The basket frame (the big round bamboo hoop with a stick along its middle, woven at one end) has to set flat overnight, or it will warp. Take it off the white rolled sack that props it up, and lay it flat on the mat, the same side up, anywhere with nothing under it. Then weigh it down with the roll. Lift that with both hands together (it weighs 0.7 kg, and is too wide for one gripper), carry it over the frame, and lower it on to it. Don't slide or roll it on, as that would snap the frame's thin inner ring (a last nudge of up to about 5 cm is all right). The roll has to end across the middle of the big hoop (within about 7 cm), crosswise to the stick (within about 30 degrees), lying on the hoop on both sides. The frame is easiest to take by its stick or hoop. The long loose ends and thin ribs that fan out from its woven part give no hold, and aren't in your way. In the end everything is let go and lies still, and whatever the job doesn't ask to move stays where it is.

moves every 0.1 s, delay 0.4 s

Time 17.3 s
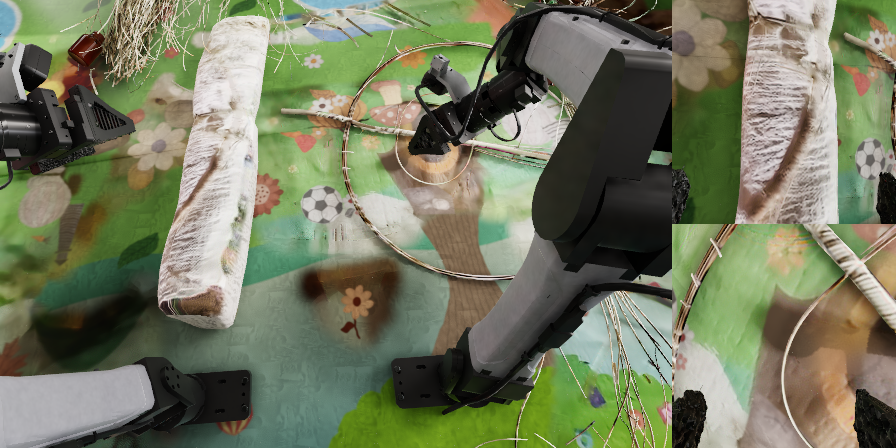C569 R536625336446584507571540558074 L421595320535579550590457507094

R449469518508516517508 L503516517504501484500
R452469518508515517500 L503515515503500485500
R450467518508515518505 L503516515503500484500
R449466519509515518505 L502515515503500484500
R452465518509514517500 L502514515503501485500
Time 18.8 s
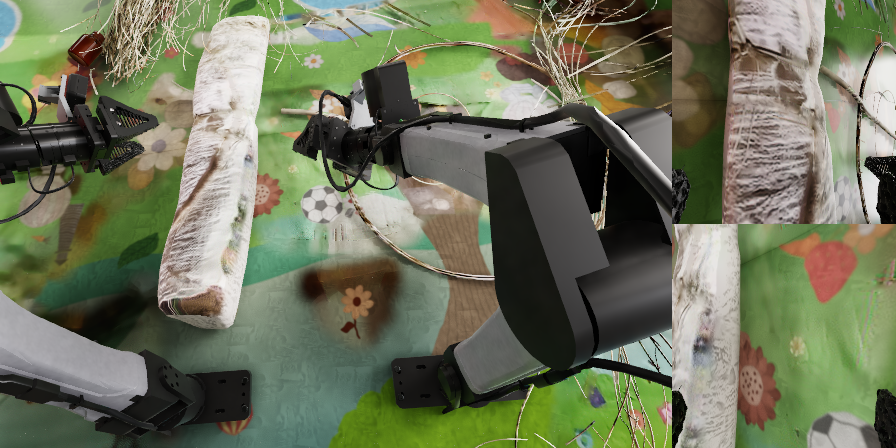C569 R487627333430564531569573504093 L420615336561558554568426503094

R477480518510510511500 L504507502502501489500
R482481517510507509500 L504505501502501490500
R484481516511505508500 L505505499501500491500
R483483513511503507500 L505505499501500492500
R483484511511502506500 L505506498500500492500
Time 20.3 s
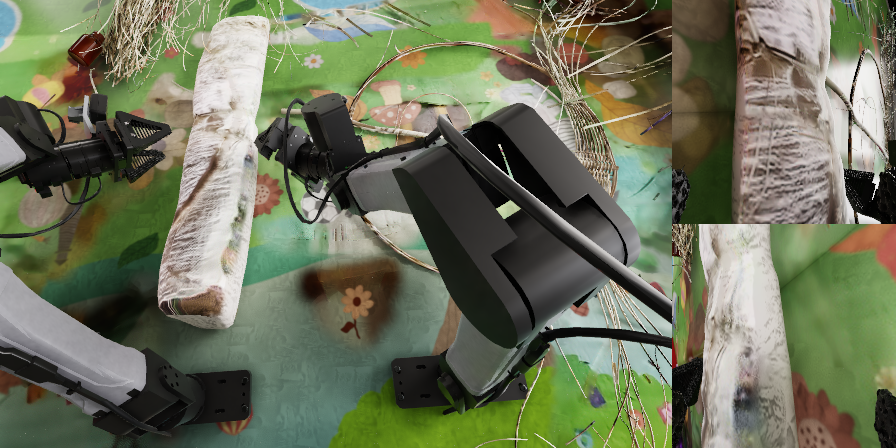C569 R470629336430554547556582489093 L421624339568547556557418501094

R492482507508500504500 L503500497500500495500
R495486506507500503500 L502499498500500497500
R498490505504500502500
R499493503503500501500
R499496502
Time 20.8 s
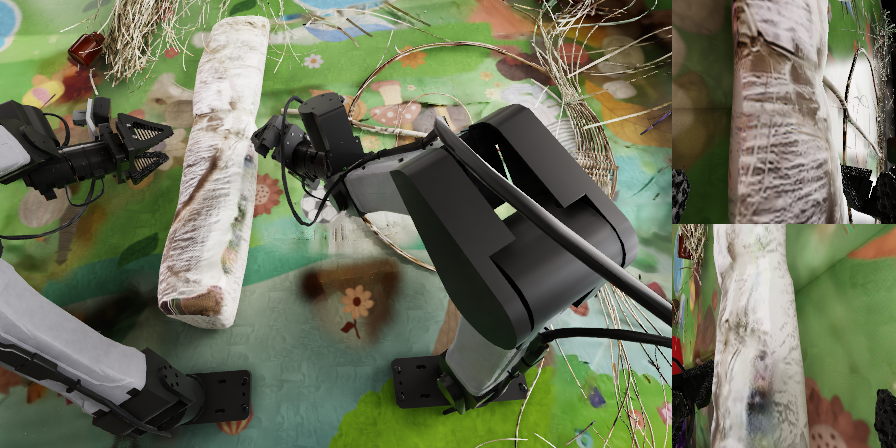C569 R468627337429551550555583493093 L422625338570545555553415501094

R500497501
R500498501
hold
hold
hold
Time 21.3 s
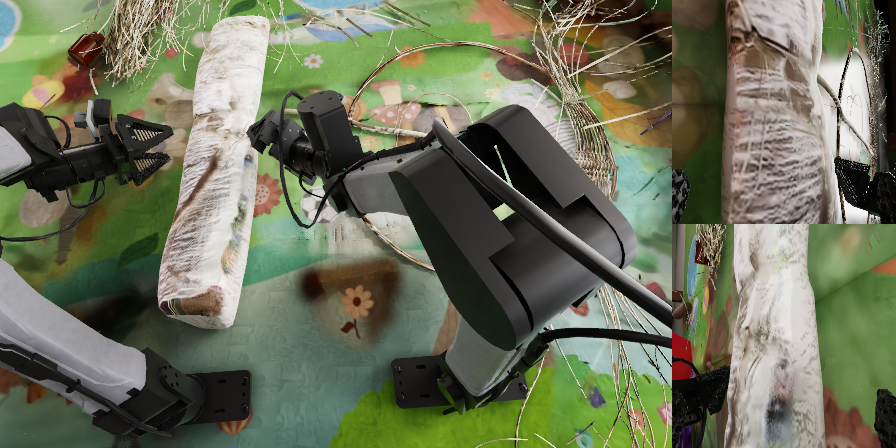C569 R467624338429547552553585496093 L423625338571543556551414501094

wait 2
R492504501 L506506500
R485510501 L513511500
R476516501 L522516499
R471521501 L527516500
R468517503 L532510504502500502500
R466511505 L532504507503500504500
R470503506500502503500 L526501506502499505500
R476501506500503503500 L523502504500499505500
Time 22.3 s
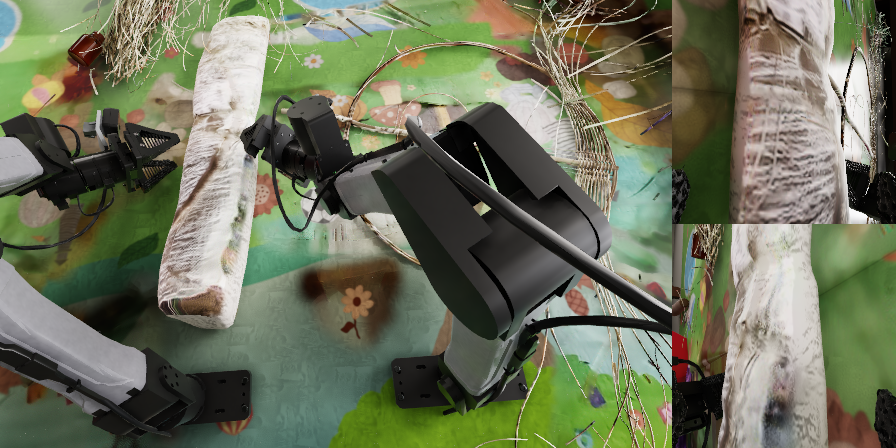C569 R463628337428547551554584498093 L426630336572542556549413503094

R485501505499503502500 L518502502498499504500
R484497504500501503500 L519502501498500503500
R485498501500500503495 L518502499497501503495
R488497500500499503495 L511502498497500503495
R488497500500498503494 L511501497497500503494
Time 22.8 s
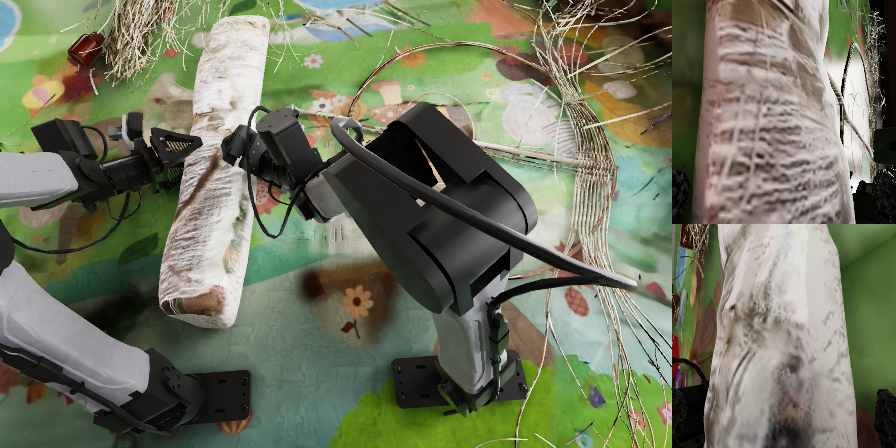C569 R453632338430548552555583497094 L434631338571540558549413499094

R488496499500498504494 L511500497497501502494
R487495499500498504494 L512499496497501502494
R488494499500498504494 L512498496498502501494
R488493499500497504494 L512497496498502501494
R487492498501497504494 L512496496499502499494
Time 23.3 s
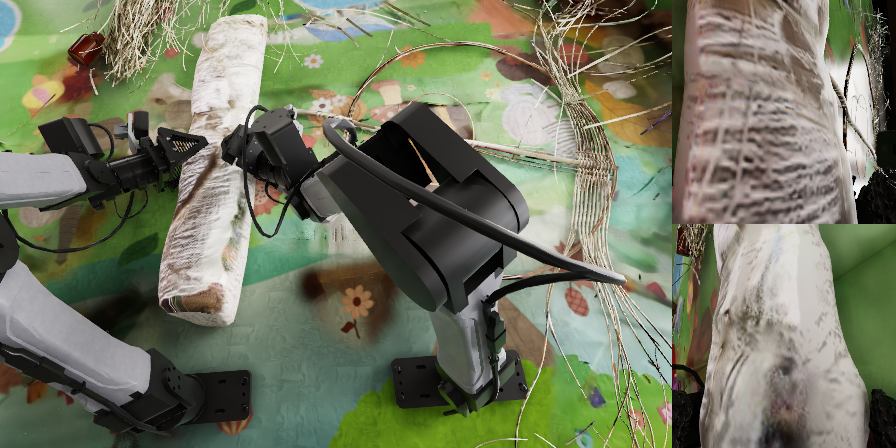C569 R453633339431549554556583496087 L435632339570541558550414500086

R486491498501497505494 L511495496499503498494
R486491498501497505494 L511494496500503496494
R486490498501496505494 L512493496500504496494
R485489498502496505494 L512492496500504495494
R485489498502496505494 L512491496500504495494
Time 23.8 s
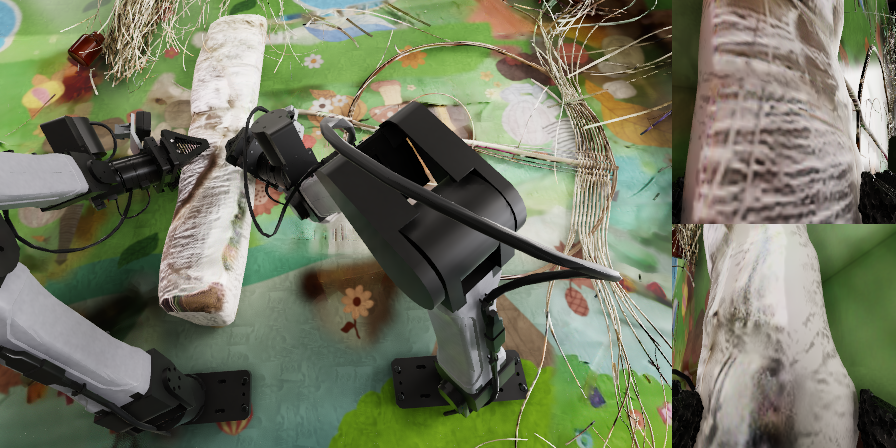C569 R453634339433550554557582494076 L435634339567546559555417503076

R485489498501496506494 L513491496500504495495
R485489498501496506495 L513491495500504494495
R484489497501495506507 L514492495500505493494
R484489497501495505500 L515492494500505493495
R484489497501495505500 L515492494500505493494
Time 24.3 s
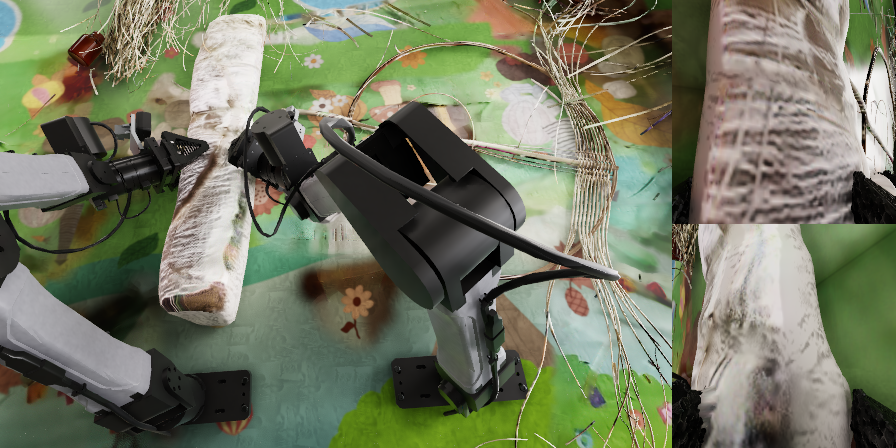C569 R454635339433551555557582494070 L435634339565547560557418503069

R484489496501495505500 L515492494500506494494
R484489496501495505500 L515492494501506494495
R484489496501495505500 L516492494501506494495
R486473496501495505500 L514484494501506494507
R488457496501495505500 L513476494501506494500
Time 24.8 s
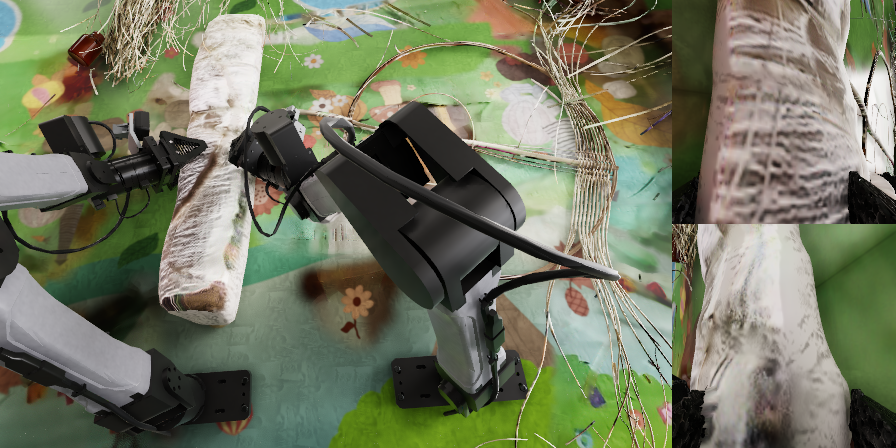C569 R454635340434551555557582493069 L434634339564548560557418505065

R490446496501495505500 L512460494501506494500
R492437496502495506500 L510445495501506493500
R492442497504495507507 L508447499503506494500
R488447500506495509500 L507454503507506495507
R485450502508494510500 L506461506510506496500
R484451503508494511507 L505465507511506497500
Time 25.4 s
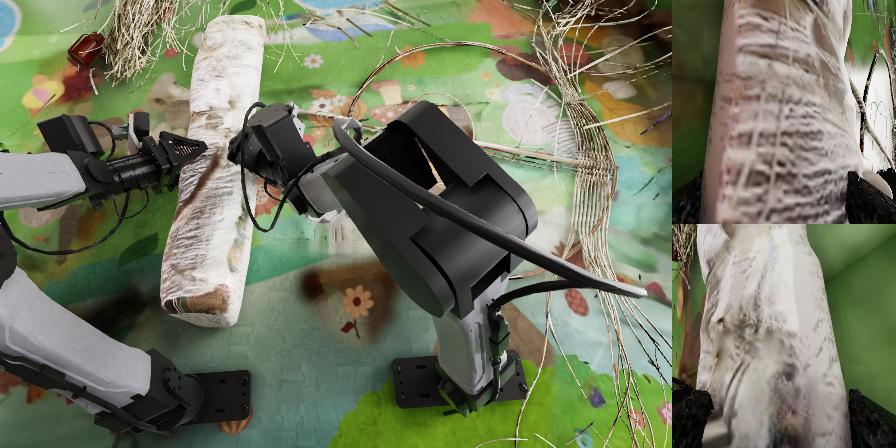C569 R454632339435554553559580491067 L435633337565549558555417509064

R484450503508494511500 L504465508512506497507
R483450503509494511500 L504465509512506497500
R484452503508495511500 L505466508512505497500
R485460501507495510507 L506472506510505496507
R485471498505494508500 L506482503507504495500
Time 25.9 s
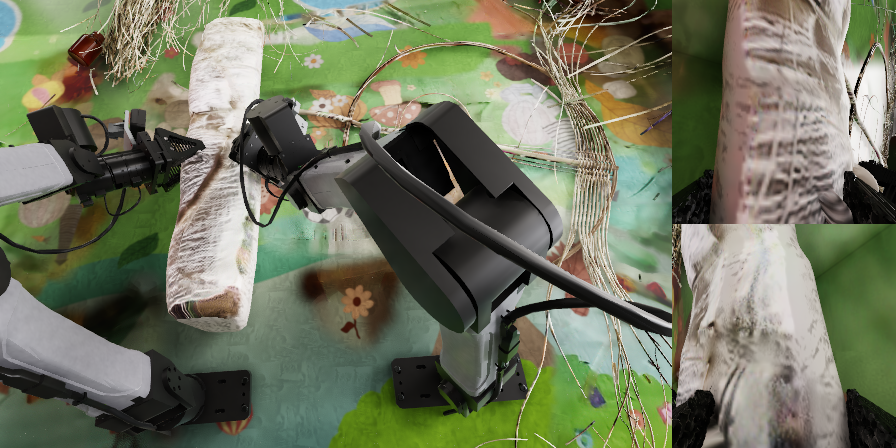C569 R456631338437558552561578488065 L436629335566551555554417513061

R486481497504495507500 L507492500504504495500
R486486496503495506507 L507498498502504495500
R487487496503495506500 L507498498502503495500
R487487495503495506500 L507498498502503495500
R486487495503495506500 L507498498502503495500
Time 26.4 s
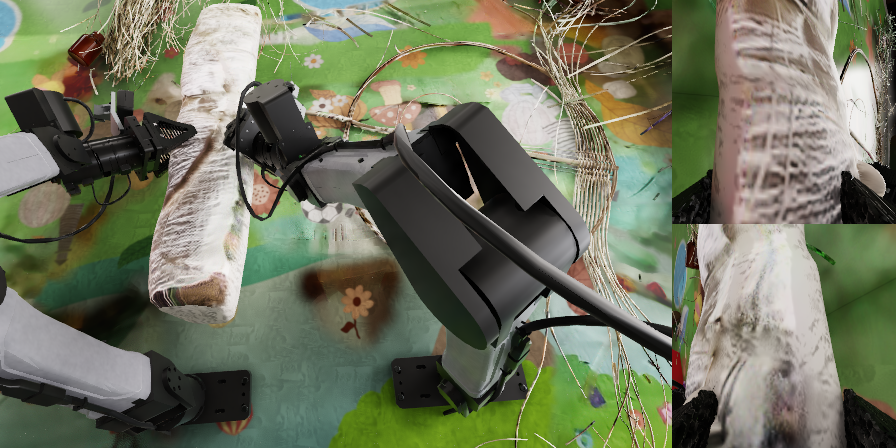C569 R455622340434552554558581492062 L435621338566548558556417505059

R486487495503495506500 L507498498502503495500
R495488494502495505500 L513495499502504496500
R504489492501495504500 L520491501502504497500
R517487491500496502500 L531483503504505497500
R529487490500497501500 L542476505505506498500
R525493489499497500507 L538480504505506498500
R527502487498497500500 L541488502503505498500
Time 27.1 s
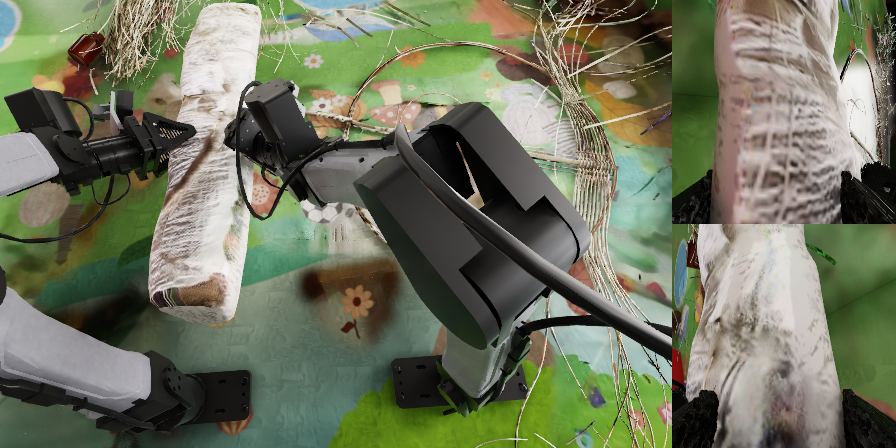C569 R455622340434552554557581492061 L435621338566548558556417505059

R529511485496497499500 L543496501501504497500
R536515483495498499500 L550500500500504497500
R525515484495497499500 L539500501501503497500
R524515485496497500500 L539497502502503497500
R526515485496496500500 L541496503503503497500
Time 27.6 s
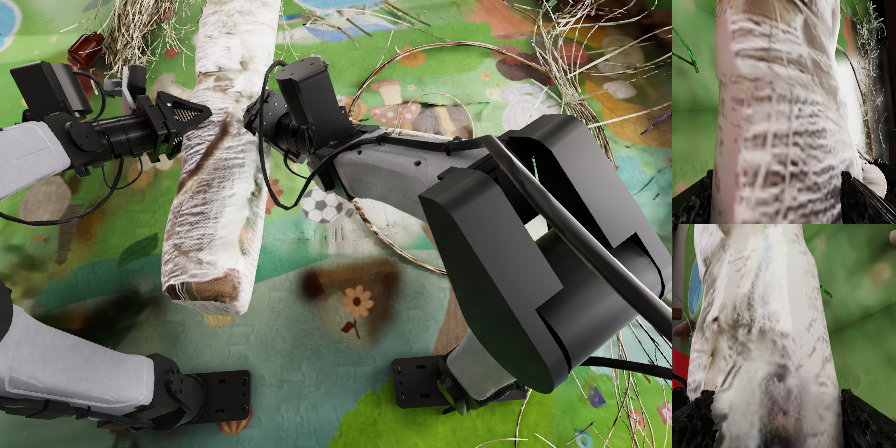C569 R467613341434549557556583493060 L446612341569545557557418496059

R534517483495497500500 L549496504504504498500
R524516484496496500500 L539496504504503498500
R522517483495496500500 L538498506504503498500
R523518483495496501500 L540502506504503497500
R530520481494496501500 L548505508503503497500
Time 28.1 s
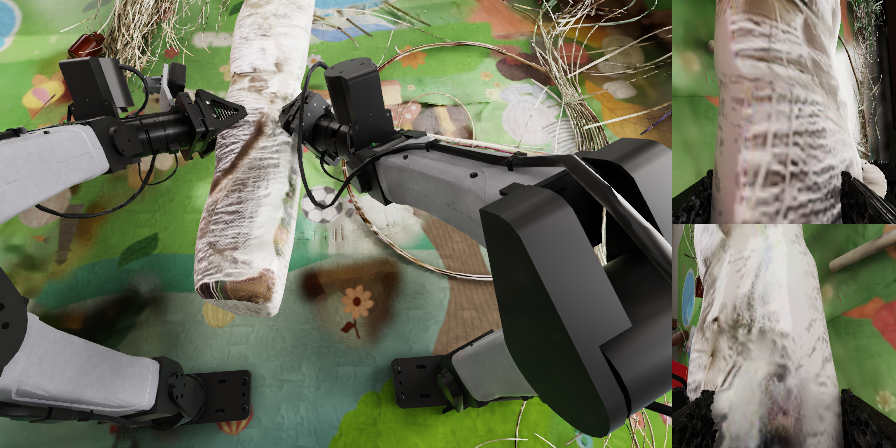C569 R482613341437551559556582489060 L461612341572546553556417496059

R521520481494496501500 L539506507503503497500
R520522480493495501500 L539505509503502497500
R521524480492495501500 L542504510504503496500
R529525478491496501500 L551502512505504496500
R519524478491495501500 L541501512505503496500
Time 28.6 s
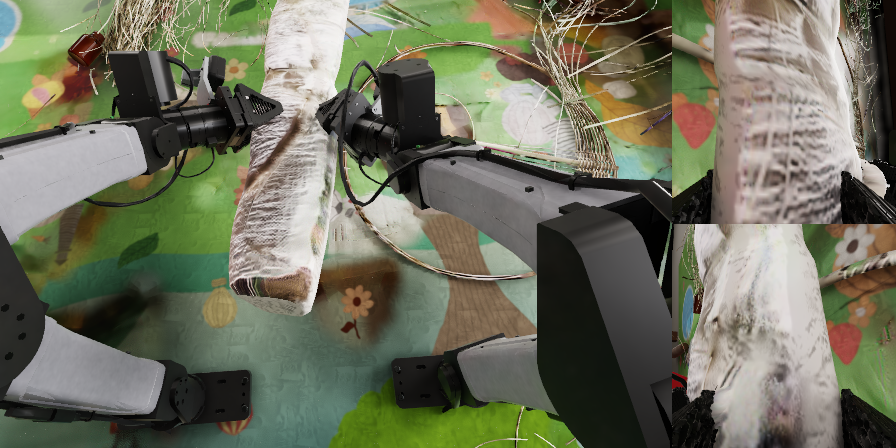C569 R497612341440550562555583487060 L476611342573546550556418492058

R518522479492495502500 L542498514506503496500
R519521479492495503500 L545495515507503496500
R526521478492496504500 L554493516508504496500
R516522477492495504500 L544494515508503496500
R514523478491494505500 L543494514508502496500
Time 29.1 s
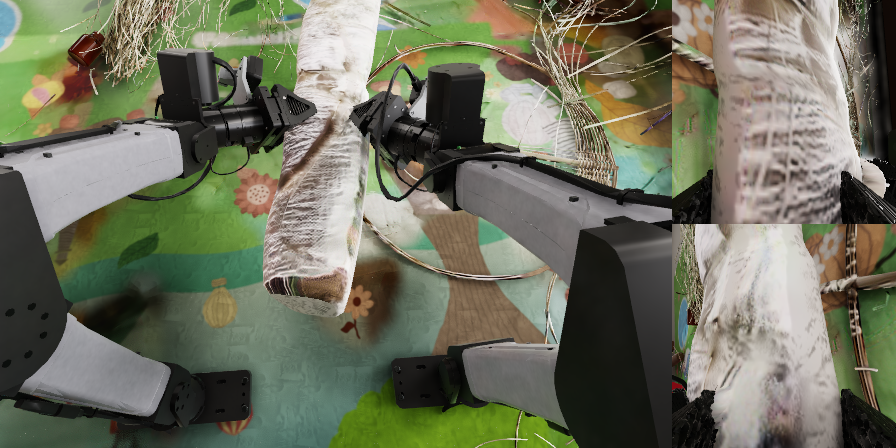C569 R509613340442551563555582484060 L489612342575546547556417492058

R515524479490494505500 L546494514507502495500
R522524480489495506500 L555493515508503495500
R513524480489494506500 L546493515508502495500
R510524480489493507500 L545492514508501495500
R511524481489493509500 L548491514508501494500
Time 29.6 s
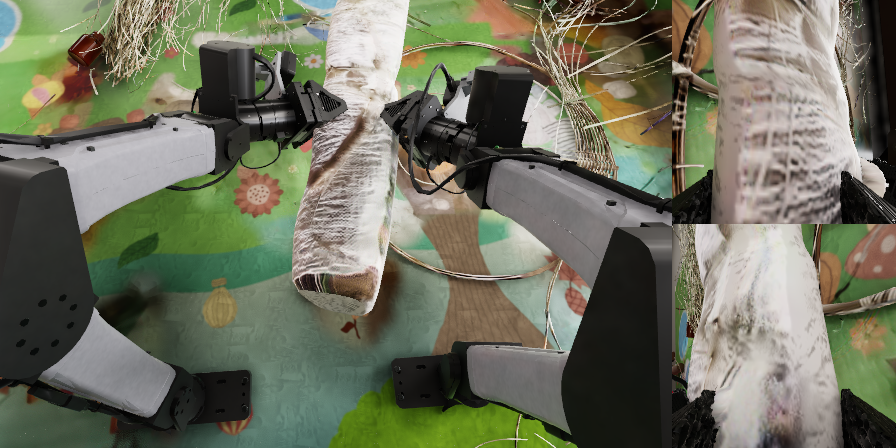C569 R523613340444550566554583483060 L502612342577546544555417489058

R518526481488494510500 L556490515508502494500
R508528481487493510500 L546492515508501494500
R506529480487493511500 L546495513507501495500
R507528480487493513500 L549495511506501495500
R515527480487494514500 L558494512506502494500
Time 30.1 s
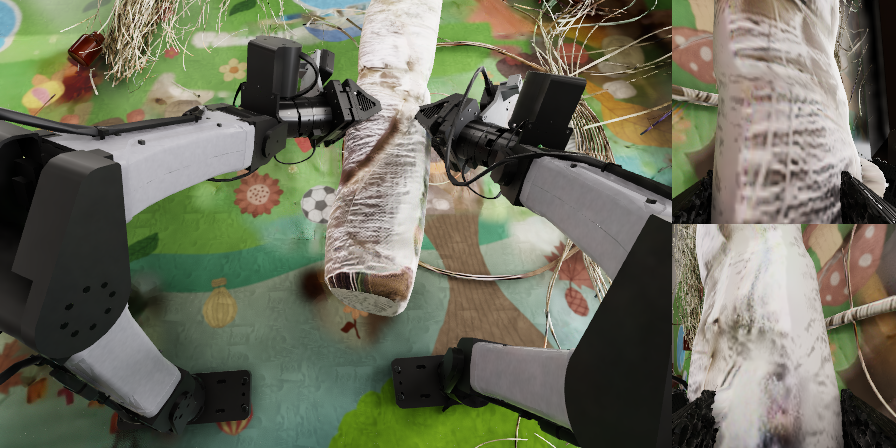C569 R537613340448550569553583480060 L517612343579546541555417487058

R505527479487493514500 L548495511506501495500
R502527479487493515500 L547496509505500494500
R503528479487492516500 L549496508505500494500
R508527480487493517500 L556495509506500494500
R510533479487493518500 L561496510508500492500
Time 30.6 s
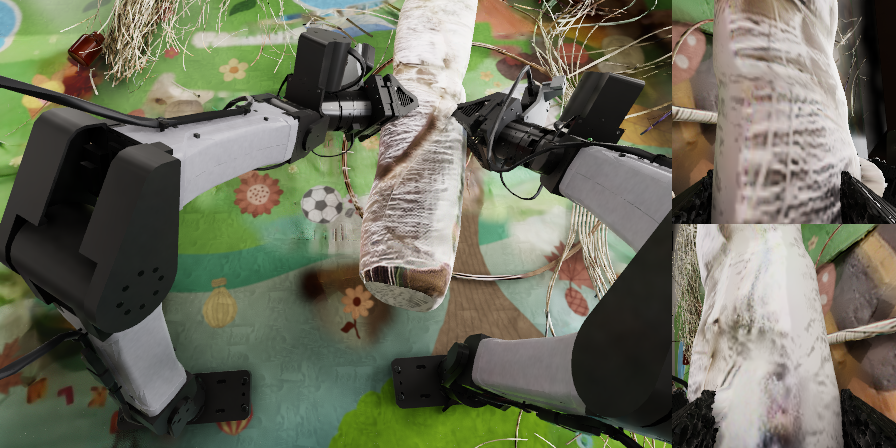C569 R552613340451549572551583479060 L531612344581545538554417485058

R508540479488493518500 L561498509509499491500
R495540478487492519500 L548499509509498491500
R483548476487492519500 L537508507508498491500
R474552475488492519500 L528514507508498491500
R469555475488492519500 L524521507508499491500
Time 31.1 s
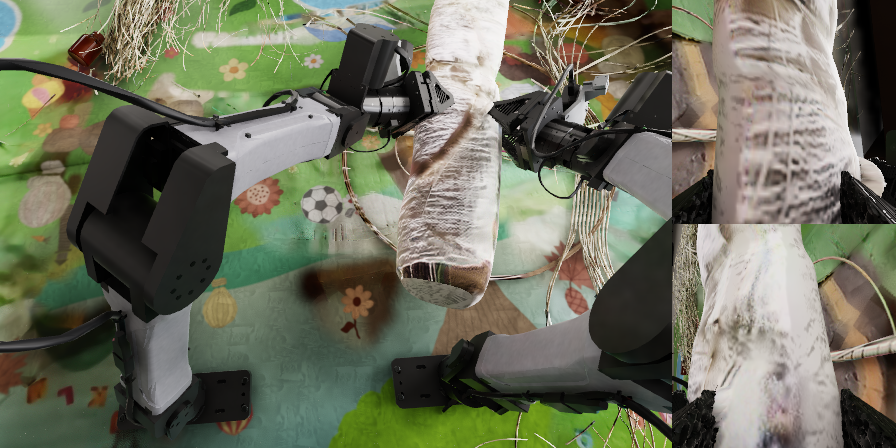C569 R566614341452548573551583479060 L546612345581545537553417483058

R467556473488493519500 L521525506508499492500
R465549471488493519500 L519518505508499492507
R464545470487493520500 L517518503507498493500
R463542470486493520500 L516518502507498494500
R463542469485494520500 L514520501506498495500
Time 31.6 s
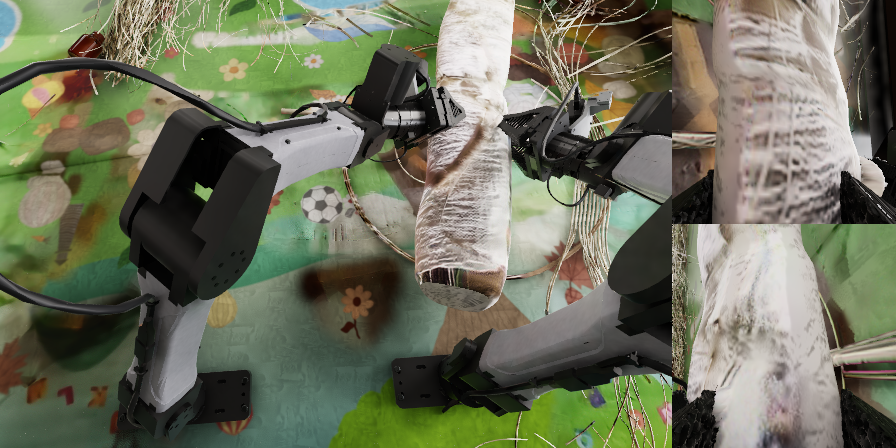C569 R572623341452550572552583478060 L552621345581547536554417486058

R462542468485494520500 L514522500505498496500
R462539468485494520500 L514520500505498496500
R463538469485494520500 L514521501505498496500
R463537469485494520500 L513521500505498496500
R463537469484495519500 L513524500504498496500
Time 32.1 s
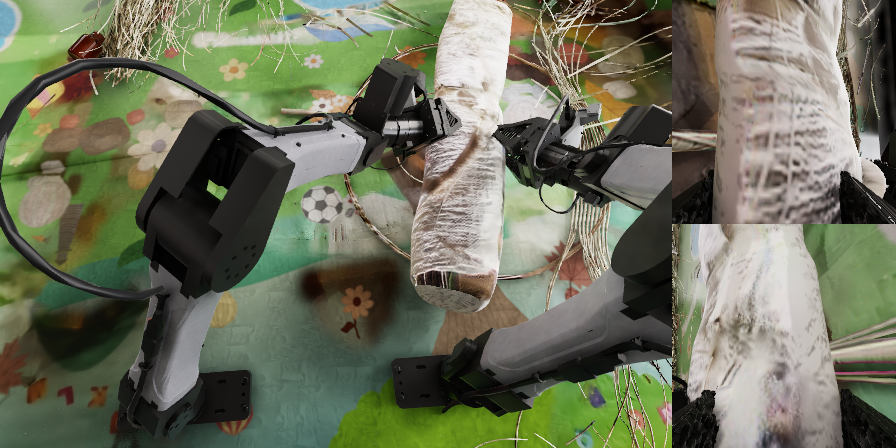C569 R572628340452550572552582477060 L552627345581548535555417486058

R463538468484495519500 L512526499504498497500
R464539468484495519500 L511528498503498498500
R463539468483495520500 L510529498503498498500
R463539467483495520500 L510529498503498498500
R463538467483495520500 L511528498503498498500
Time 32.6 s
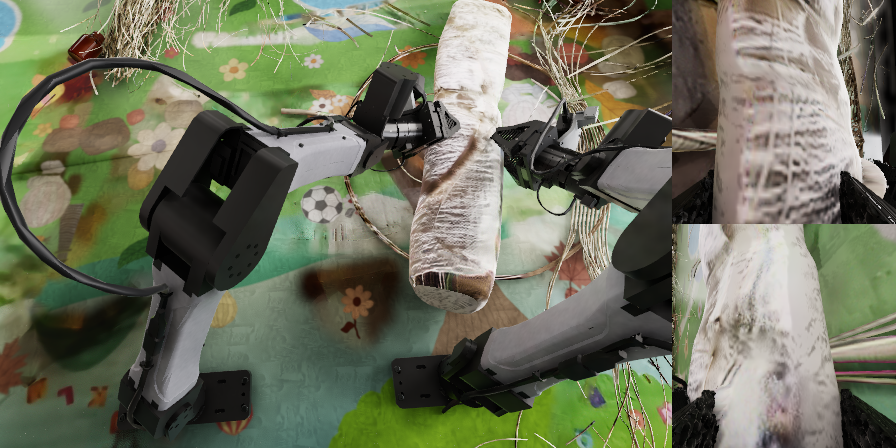C569 R573630340452550572552582478060 L552628345581548535555417486058

R463538467483495520500 L511528498502498498500
R463539467483495520500 L510528497502498498500
R463539467483495520500 L510528497502498498500
R463538467483495520500 L510528497502498498500
R463538467483495520500 L510528497502498499500
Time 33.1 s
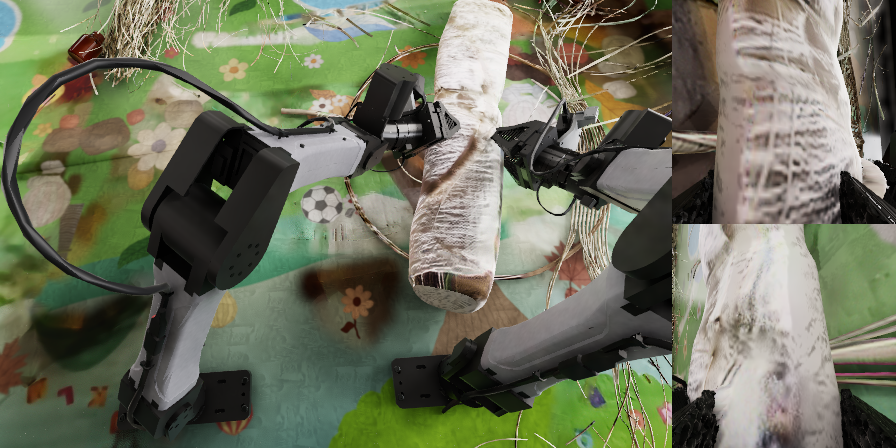C569 R573630340452550572553582478060 L552628345581547535554417486058

R463539467483495520500 L510528497502498499500
R473542468482497516531 L499536504501494501533
R483546468481500513531 L487544510499491504533
R495552468479503508516 L474553518497487507518
R499554468478505507500 L471551522497486507500
R498553469478505508500 L470548523497486507500
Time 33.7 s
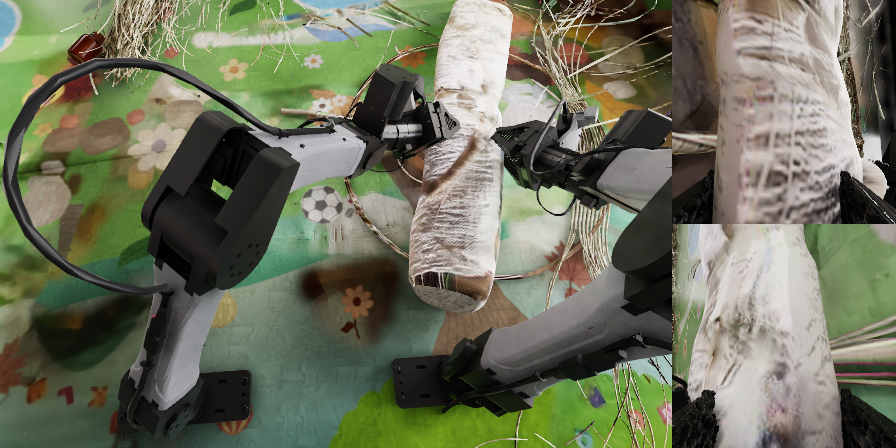C569 R572629340452549572552582479067 L553628345581547535554417486065

R499553468477506508500 L470546522497486507500
R501548467477505510500 L462540523497487508500
R504543465478504512500 L454534524496488508500
R513530462478504513500 L445520527497488508500
R516521458477503515500 L440503529498489507500
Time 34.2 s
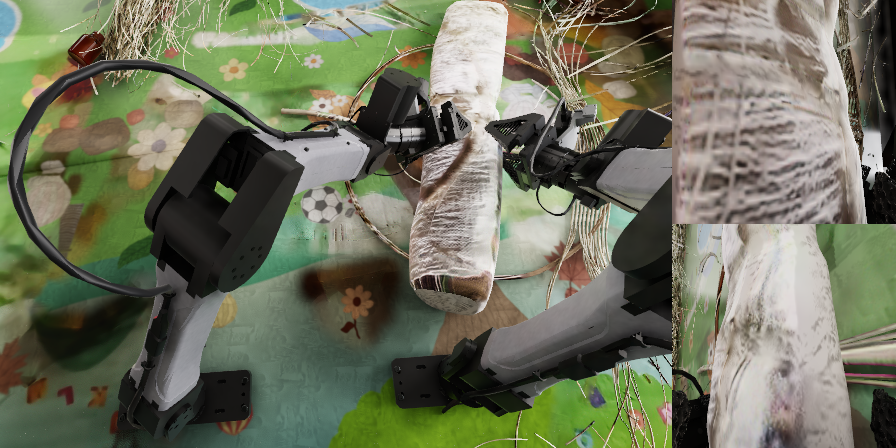C569 R572629340450548572553583482090 L554629343581547534554417485090

R513506462479502515500 L450478527501490505500
R505495467482500514500 L462459525504492502500
R498486472484499513500 L474453517505495501500
R497478476487499511500 L481452513504497501500
R499471479489500510500 L483452510503498501500
